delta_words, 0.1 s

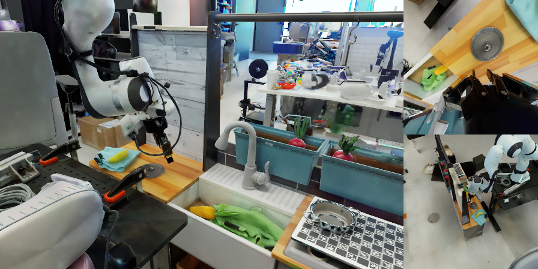R -116 442 821, 24 97 10, -38 0 93, 36. Camera 497, 0 40 92, 100 0 0

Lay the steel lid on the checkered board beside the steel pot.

R left 10 up 2 near 1 tipaway 0 close 1
